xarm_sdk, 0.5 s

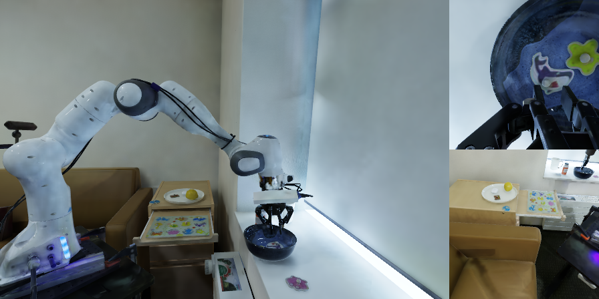R 510 -539 112, 9 -8 -99, -43 90 -11, 27. Camera -204 -851 506, 79 60 -13, 61 -79 0
arm.set_servo_cartesian([509.5, -538.5, 111.7, -173.7, 2.9, -153.9])
arm.set_gripper_position(264)

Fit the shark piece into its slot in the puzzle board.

arm.set_servo_cartesian([512.6, -535.5, 110.1, -172.9, 3.8, -152.2])
arm.set_gripper_position(259)
